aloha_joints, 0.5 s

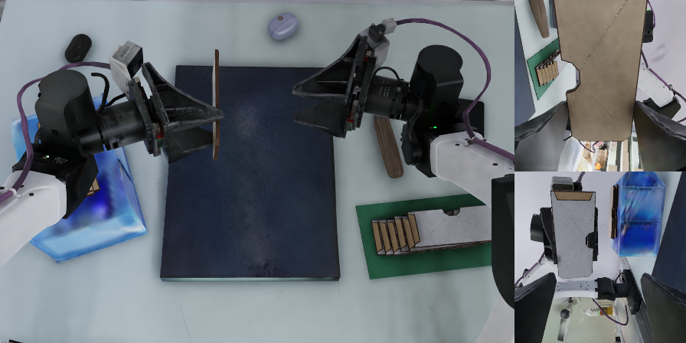R joints 11 112 62 40 -63 78, 400 -57 199, 27 96 -7, 4 -9 -100, 83. L joints -12 90 48 26 53 -76, 343 76 229, 41 -90 -15, 3 -15 99, 62. Camera -4 2 880, 39 1 -92, 2 -100 0
[-0.205, 1.569, 0.838, 0.462, 0.922, -1.323, 0.73, 0.195, 1.949, 1.082, 0.703, -1.098, 1.364, 0.98]

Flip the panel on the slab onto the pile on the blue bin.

[-0.082, 1.475, 1.151, -0.574, 0.746, -0.724, 0.59, 0.092, 1.747, 1.180, -0.217, -1.131, 0.395, 0.99]
